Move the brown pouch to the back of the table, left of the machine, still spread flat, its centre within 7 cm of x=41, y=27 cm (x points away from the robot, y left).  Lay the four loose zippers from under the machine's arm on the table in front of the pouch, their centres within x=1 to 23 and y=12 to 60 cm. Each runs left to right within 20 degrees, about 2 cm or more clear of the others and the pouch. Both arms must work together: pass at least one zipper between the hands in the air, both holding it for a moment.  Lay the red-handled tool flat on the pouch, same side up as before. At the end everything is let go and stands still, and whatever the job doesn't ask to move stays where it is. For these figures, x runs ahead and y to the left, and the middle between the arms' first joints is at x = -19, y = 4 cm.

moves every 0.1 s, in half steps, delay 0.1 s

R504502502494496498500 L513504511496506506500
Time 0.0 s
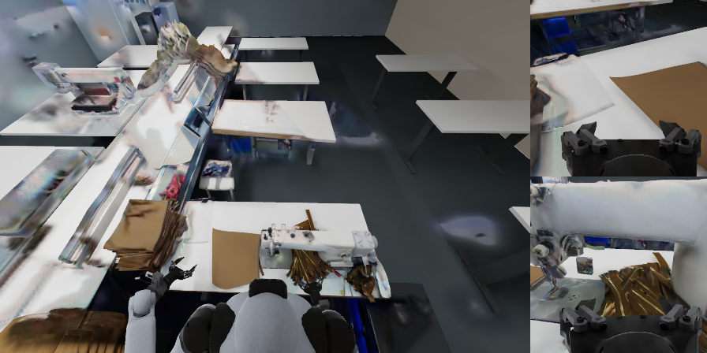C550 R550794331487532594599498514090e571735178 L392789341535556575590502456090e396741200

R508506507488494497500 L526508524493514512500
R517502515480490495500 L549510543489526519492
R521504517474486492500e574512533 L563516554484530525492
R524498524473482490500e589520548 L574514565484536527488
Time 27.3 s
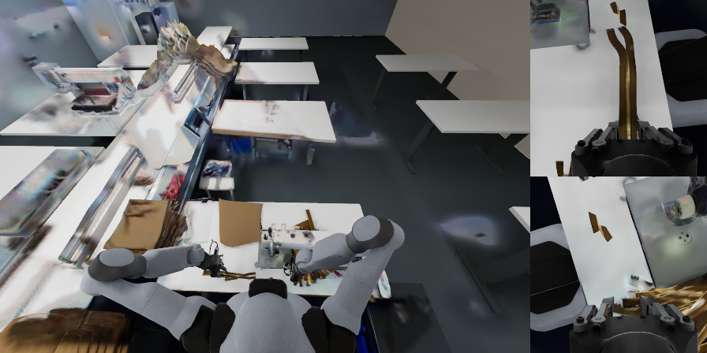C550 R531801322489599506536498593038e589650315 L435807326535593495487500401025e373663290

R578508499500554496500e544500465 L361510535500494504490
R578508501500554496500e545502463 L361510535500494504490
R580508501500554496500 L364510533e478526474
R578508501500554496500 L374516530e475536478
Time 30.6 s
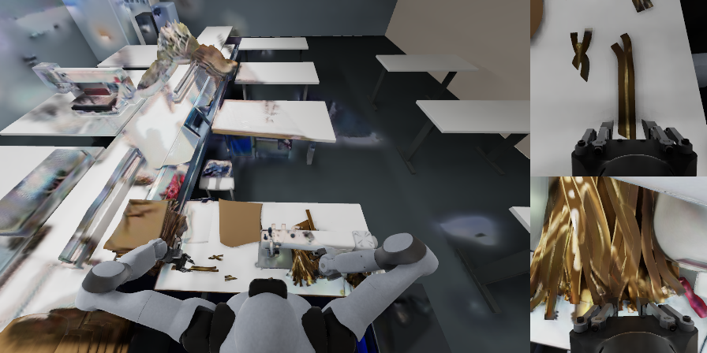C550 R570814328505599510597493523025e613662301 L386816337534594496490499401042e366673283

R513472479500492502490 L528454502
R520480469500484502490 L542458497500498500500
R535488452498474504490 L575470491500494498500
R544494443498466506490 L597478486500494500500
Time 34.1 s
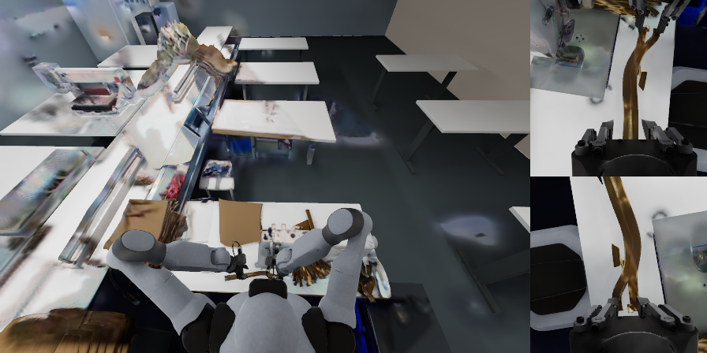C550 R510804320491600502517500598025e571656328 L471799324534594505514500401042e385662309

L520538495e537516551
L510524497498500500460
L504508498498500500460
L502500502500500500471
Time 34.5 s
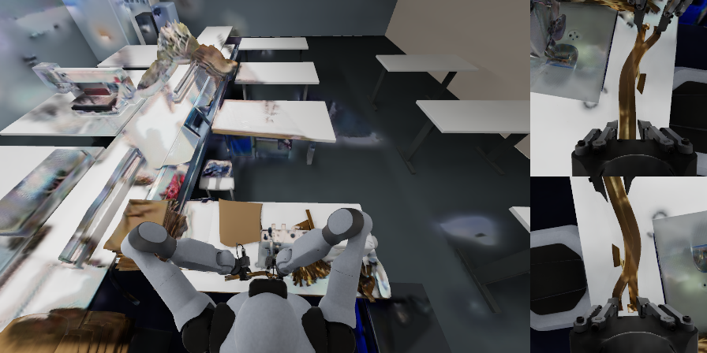C550 R510804320491600502517500598025e571656328 L474805323534594504514499401027e390665317

L502500502500500498475
L502500502500500498476
L500500502500500500475e506496502
Le508494505
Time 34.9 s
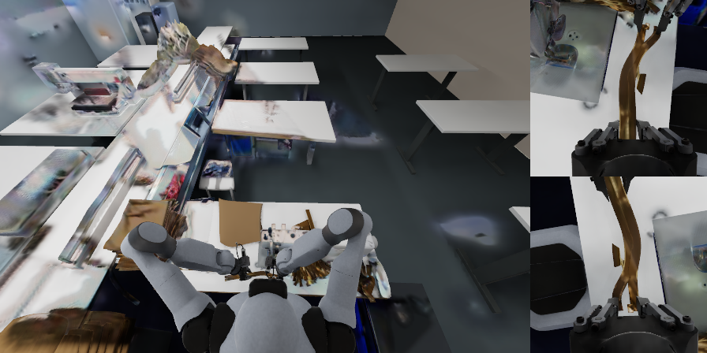C550 R510804320491600502517500598025e571656328 L474805323534594504514499401026e390665317

hold
hold
hold
R498500500500500500514
R500500500500500500511
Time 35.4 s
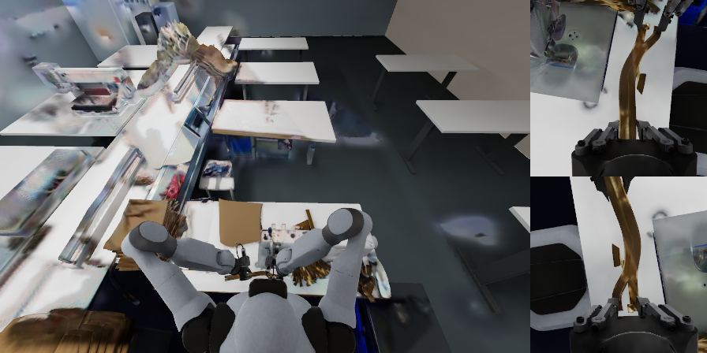C550 R510804320491600502517500598026e571656328 L474805323534594504514499401026e391664317

R500500500500500500509
hold
hold
hold
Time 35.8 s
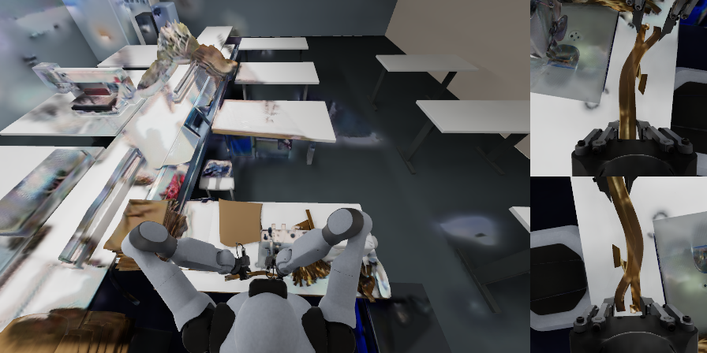C550 R510804320491600502517500599035e572655327 L474805324534594504514499401026e390664316

hold
R518488501 L476502498
R534476500 L452502499
R562476500500508500500 L416502500
R584482498500514500500 L390504501
R607492495500518498500e558462440 L370508499
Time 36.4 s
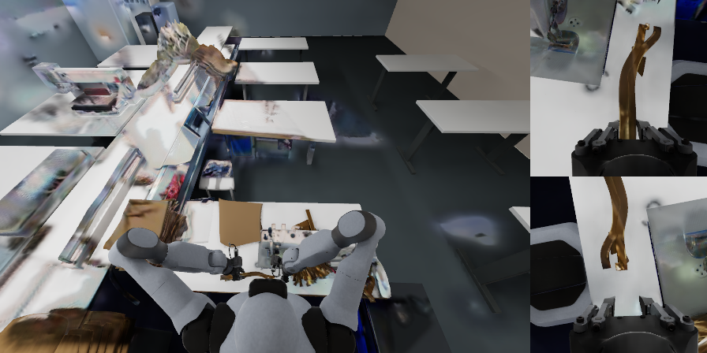C550 R518800320490600502520500598035e580652321 L462805323534594503512499401026e384661307

R617498494500522498500e555462431 L364510499e447486392
R627500494500524498500 L362510499e464484405
R625500494498524500500 L364510499
R623498494498524500500 L358512499
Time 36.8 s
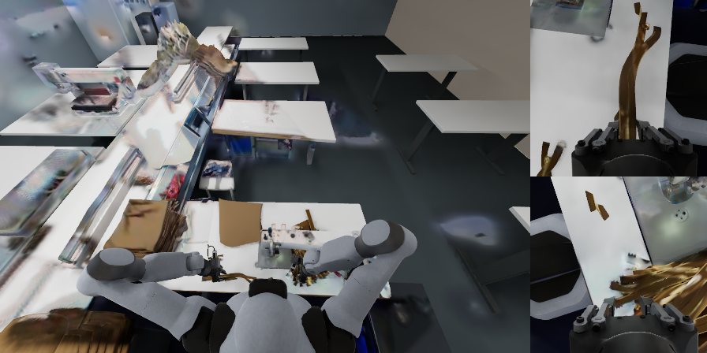C550 R542800319491600504534500594035e594646307 L436806322535594503512499401026e376657289

R624498498500526500500 L354512496500498502490
R626502502504526500500 L354512496
R626504504506526500500 L354512496
R624510506510526505500 L368514495
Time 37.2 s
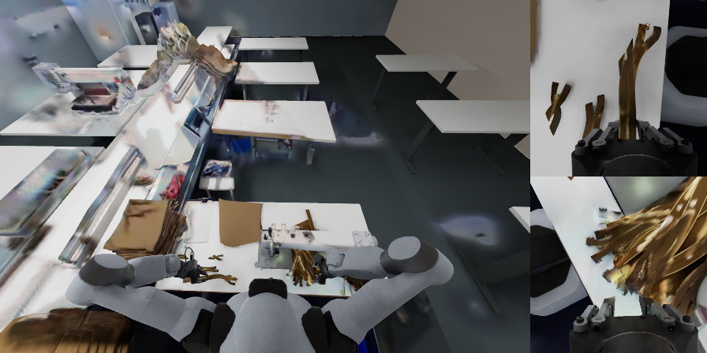C550 R567800319491599506549499587035e606644290 L409808321536593503512499401026e376654283

R625516514517524509500 L382518496e481520483
R621522516521524511500e549524425 L414530498e473536486
R615524516523522512500e549532433 L438540502
R587520514519518509500 L468534500
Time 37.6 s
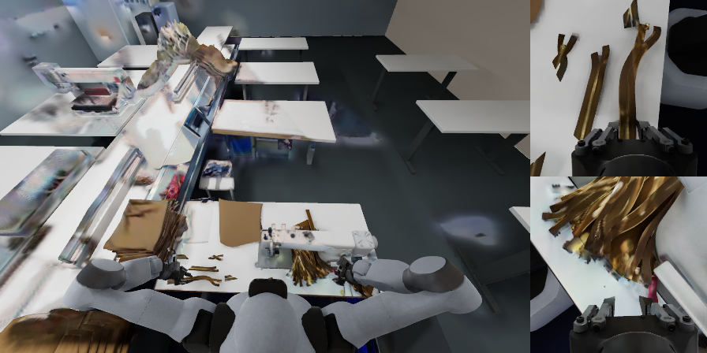C550 R590804322485597521562493578035e615647276 L389813320534594504513499401026e373658281

R568516508514514505500 L484524499
R534506506508506503500 L494512502502502500518
R516502501 L498506500500502500518
R504498504 L500502498500500500515
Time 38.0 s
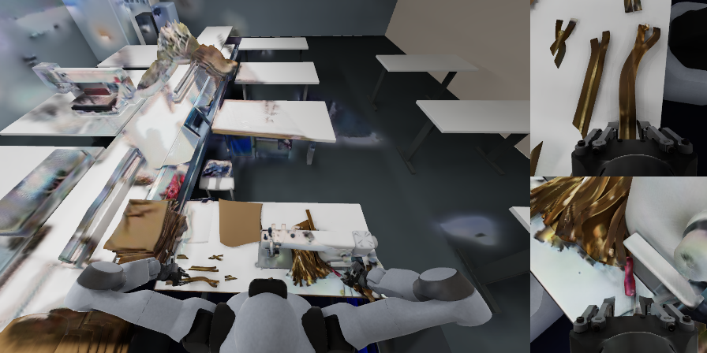C550 R600806323483594530568490573035e619651271 L385816320534594504513500401033e370662281

hold
hold
hold
hold
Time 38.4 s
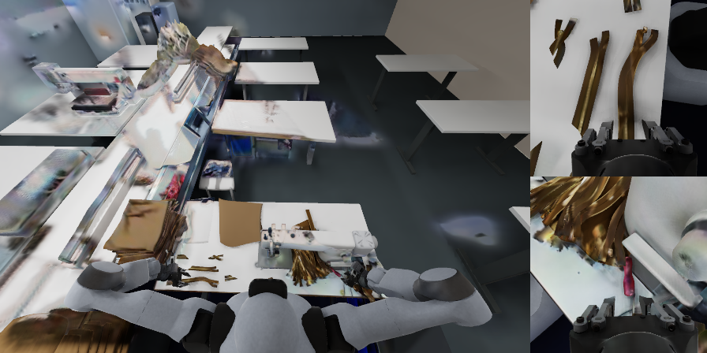C550 R600806323483594530568489573035e620651271 L385817320534594504513500401042e370662281

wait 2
R495516512500500498493
R488532523500500498493
R484540523502500500495
R491542519
R493534510
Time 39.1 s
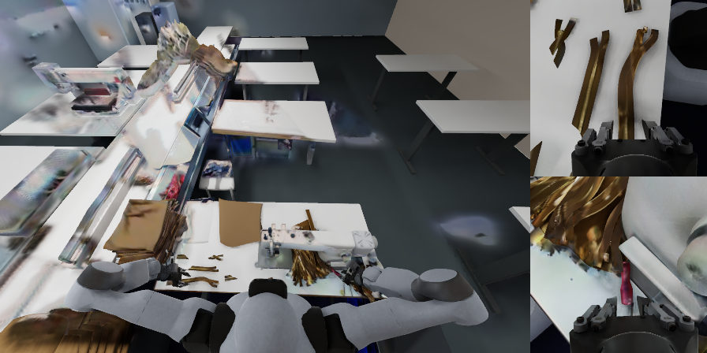C550 R599812327483594531568488572029e624658272 L385817320534594504513500401042e370662281

R497522508
R500510504500500500472
R500504502500500500472
R500502500498500500483
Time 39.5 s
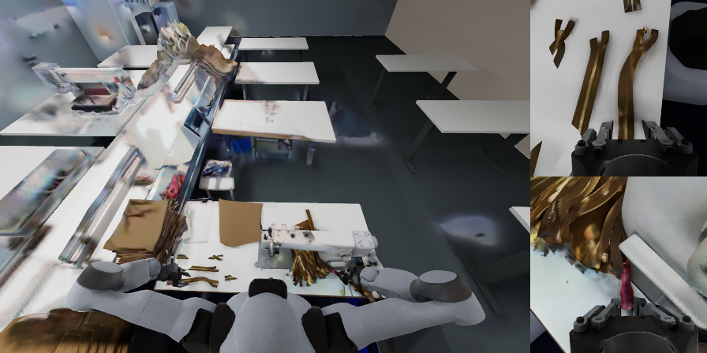C550 R598816329483594531568488572018e627663272 L385817320534594504513500401042e370662281

R500500500498500500483
R500500498500500500483
hold
hold
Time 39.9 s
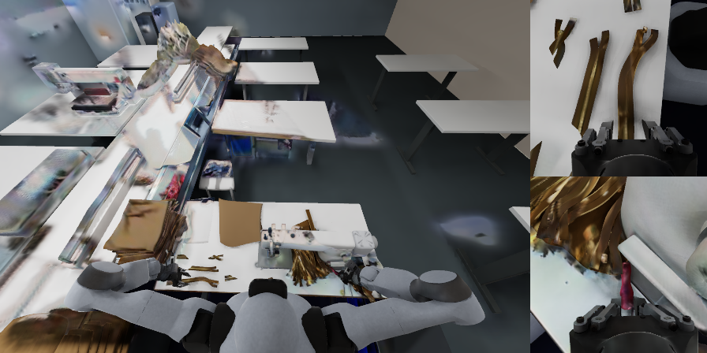C550 R598816329483594531568489572018e627663272 L385817320534594504513500401042e370662281

hold
R497500478 L504482500
R495498458 L508464501
R491498447 L524456504500502498500
R491496449 L540458503498504496500
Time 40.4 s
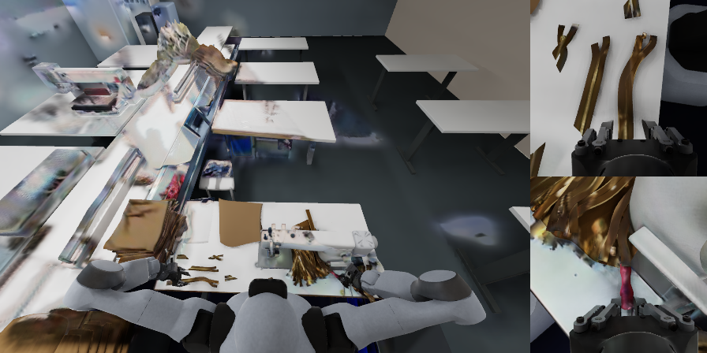C550 R598816324483594531568488572018e625661272 L387812320534594504513500401042e372658281

R492478465 L570470505499506490500
R493458482 L594480510501510486500
R482450495496496498490 L612484507499512484500
R470450494494494494490 L624482508499512482500
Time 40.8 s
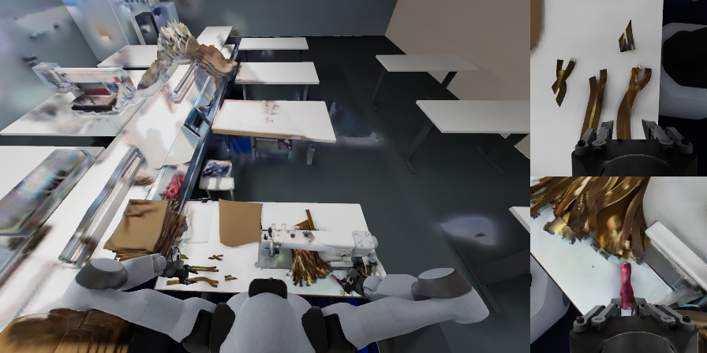C550 R596811317484594529568489573018e621653273 L401807321541591502508498400042e374656281

R439458506489486489490 L628482508499512480500
R415470510481480485490 L628482506499512482500
R385476516483474489490 L626482508499512482500
R369482513487472491490 L628482506499512480500e472556502
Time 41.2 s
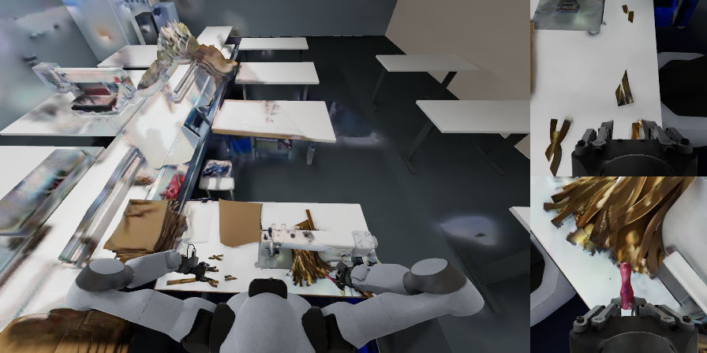C550 R585804317491598517560491580018e614647277 L427804323552585498500497400042e371661282

R365490511496474498490e500530560 L626484506499512482500e470570502
R363496507502474506490e500534562 L626482508499512482500
R365498503503478510490 L628480508499512480500
R369498503503478508490 L626480506499512480500
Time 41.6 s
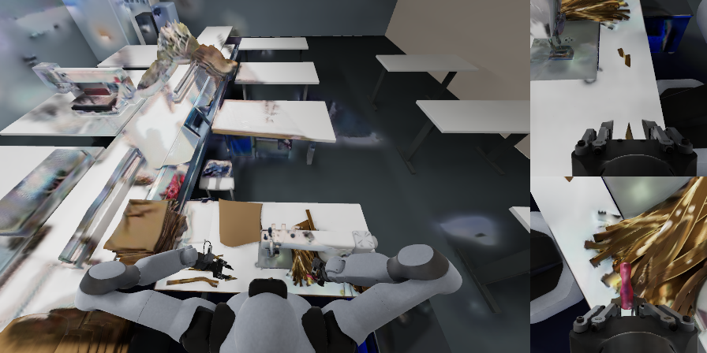C550 R559802319490599513545493589018e612651290 L452801325562578492492497400042e367673285

R369500503503480508490 L618482506499512482500
R369500507504480506490e429520606 L610486503499512484500
R369500507502480506490e409514606 L584490502499510488500e530516568
R371500513504482506490 L560494500499508492500e521516545
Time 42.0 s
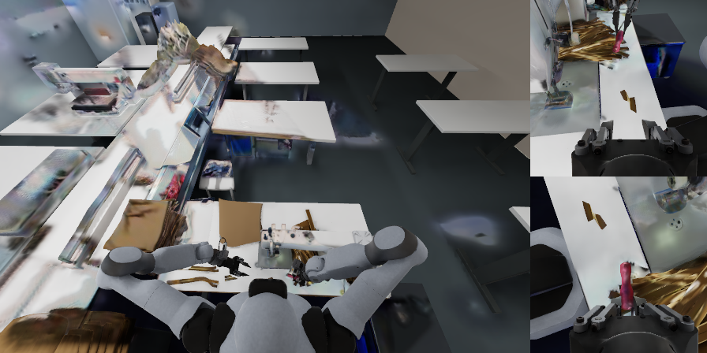C550 R533802320484598513533493594018e602657309 L475797326570570487484498401042e371678299

R373500518504484504490 L530498504
R371498515504484504490 L510500503
R377498518504484504490
R383498516504486504490
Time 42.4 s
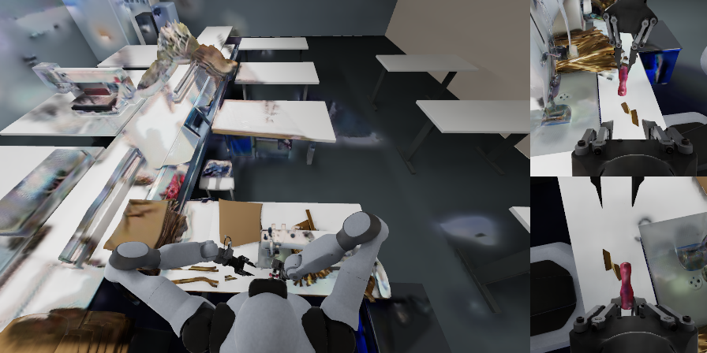C550 R508802322481597513522492597018e583661326 L480797326572568485482498402042e373680304

R409498516504490504490
R433498512502492504490
R467498508
R488498505
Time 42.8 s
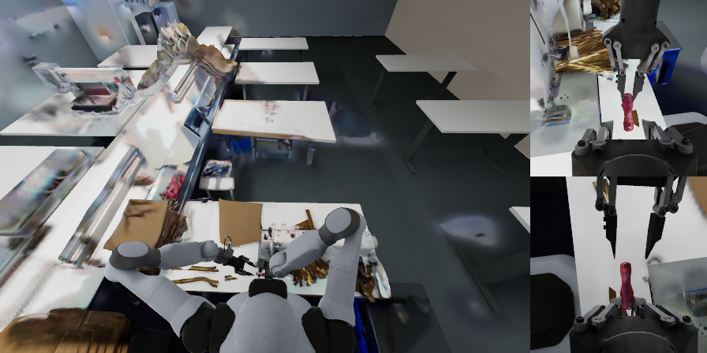C550 R492802324478597513515491598018e571663332 L481797326572568485482498402042e373680304

hold
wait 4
L506516496
L512532495
L519538491
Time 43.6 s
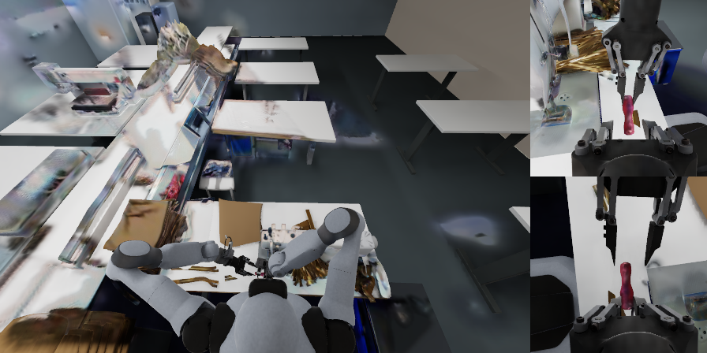C550 R491802325477597513515491598018e570664332 L482799326572568485482498402042e374680306

L525536492
L516522493500500500460
L504508496500500500460
L500500500500500500471
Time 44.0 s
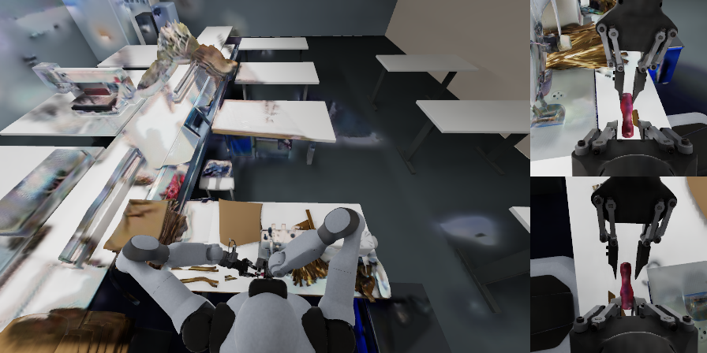C550 R491802325477597513515491598018e570664332 L485805325572568485482498402023e377683312

L500500500500500500485
L500500500500500500485
L500500500500500500485
R500500500500500500518
R500500500500500500518
R500500500500500500515
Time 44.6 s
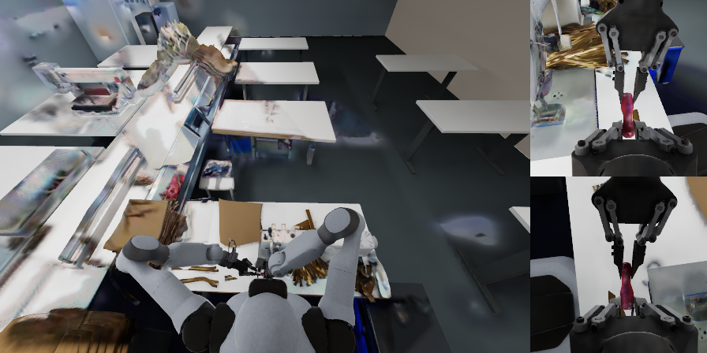C550 R491802324477597513515491598025e570664332 L485805325572568485482498402016e377683312

hold
hold
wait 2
R514484499 L478498507
R530468500 L455498511
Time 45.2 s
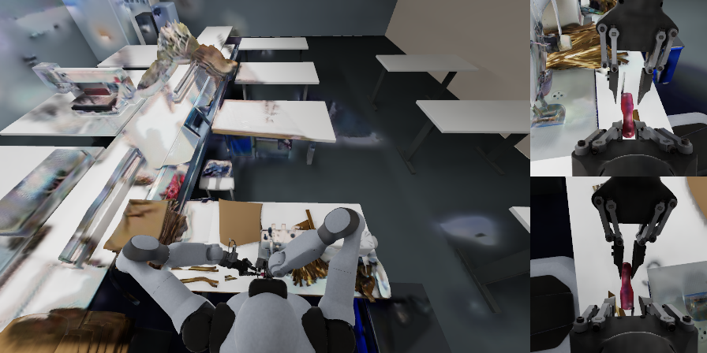C550 R491801325477597513516491598034e572663331 L485805325572568485482498402016e377683311

R557466494498504496507 L422498531
R575472489494508494507 L399496539502496500490
R587482484491512491516 L393500567502488502490e462508435
R593490484491516491513e530448446 L400500582502482504490
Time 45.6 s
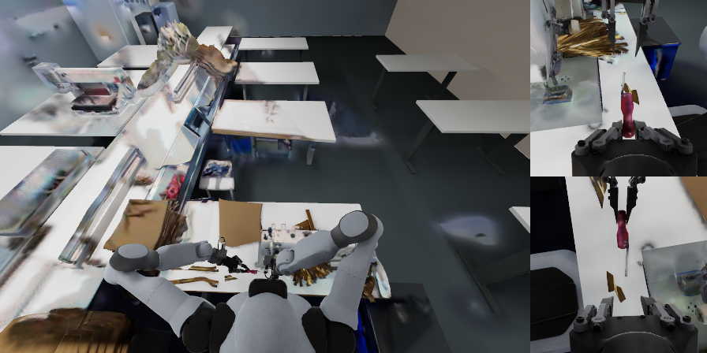C550 R503795324480597511520493598042e581656324 L469804330572568485483497402016e371683302

R594494480491516491519e516442445 L427500609504474504490
R599494483491514487514 L448502625502468504490
R581496485493512489515 L463506630502464506490
R561496490494510494509e500464464 L469508632502464506490
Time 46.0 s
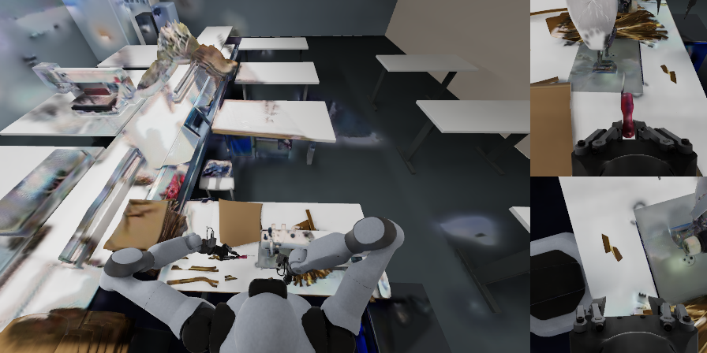C550 R521794320487599506530498596064e587648314 L455804352572569500503497400016e369684299

R533498492496506498505e473462480 L475508629502464506490
R516500499 L473510631502464506490e516514533
R506500496 L476508627502466506490e518518535
R502500496e472482498 L475506631502464506490
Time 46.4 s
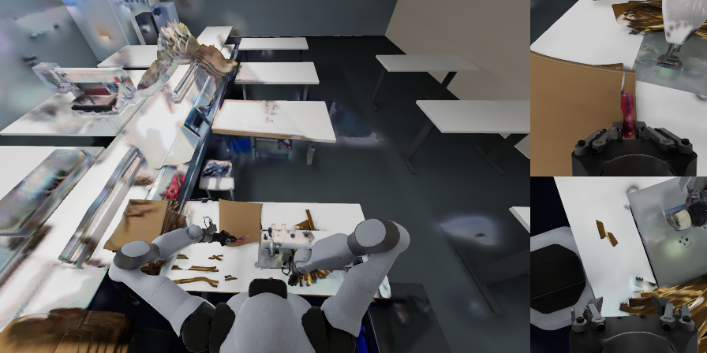C550 R527794320489599504533499594070e586643310 L450806378567572519529498404016e373686306

Re466480498 L483510611502470504490
R506500498 L486516593502476504490
L488534561500486504490
L495542544
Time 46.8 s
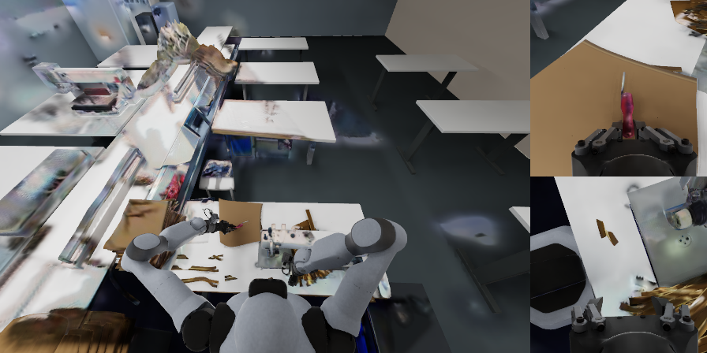C550 R527794319489599504533500594070e583641310 L447809399559574532548499412016e378688314

L496536524
L497522514
Re486492501 L499508508500498500523
Re488494501 L502502504500498500523
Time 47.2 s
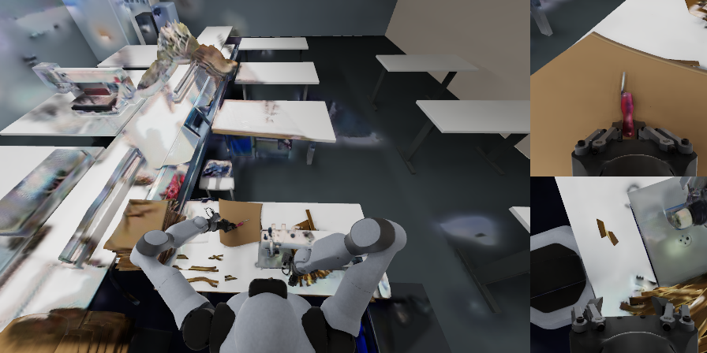C550 R527794319489599504533500594070e582641310 L446815403558574533549500413017e382692319

L502500502500500500519
L502500500500500500505
hold
hold
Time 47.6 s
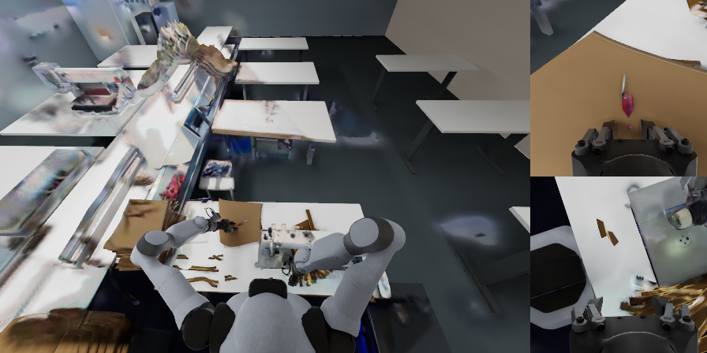C550 R527794319489599504533500594070e581640310 L446815403558574533550500413038e382692319

hold
L494484498
L488470493
L475450486502500500505
L469440478500500500505
L462434473500500500522
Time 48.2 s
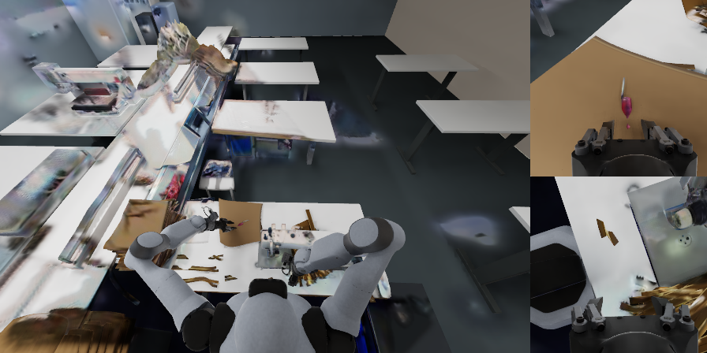C550 R527794319489599504533500594070e581640310 L443808401558575533550500413041e378689314

L458432471500500500519e453484427
L464448474500500498521e460494435
L477458484502500496512
L489480491502500500507
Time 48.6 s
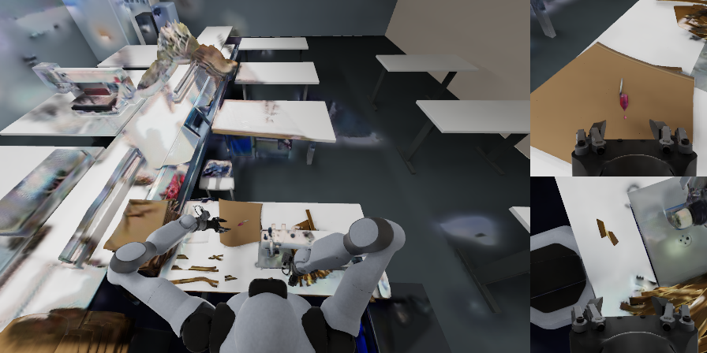C550 R527794319489599504533500594070e581640310 L436797396558574533549499413066e371685303

L494494498
hold
hold
hold
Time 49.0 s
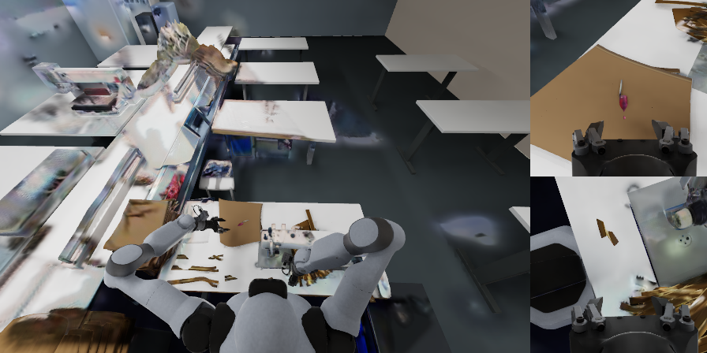C550 R527794319489599504533500594070e581640310 L435795395558574533549500413070e370685300

hold
hold
hold
hold
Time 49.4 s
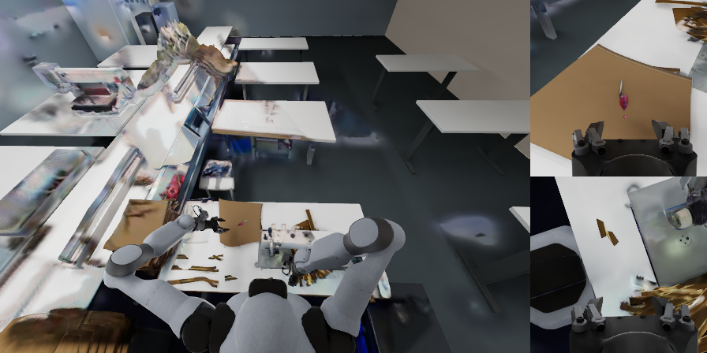C550 R527794319489599504533500594070e581640310 L435795395558574533549500413070e370685300

hold
hold
hold
hold
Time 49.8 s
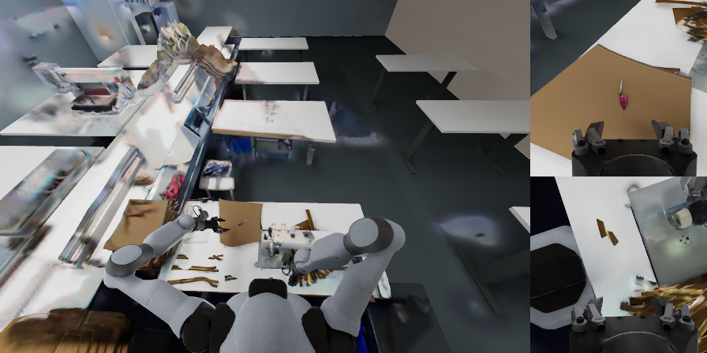C550 R527794319489599504533500594070e581640310 L435795395558574533549500413070e370685300

hold
hold
hold
hold
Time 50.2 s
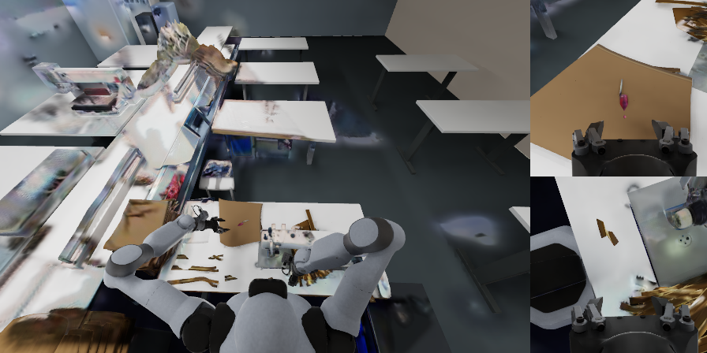C550 R527794319489599504533500594070e581640310 L435795395558574533549500413070e370685300

done
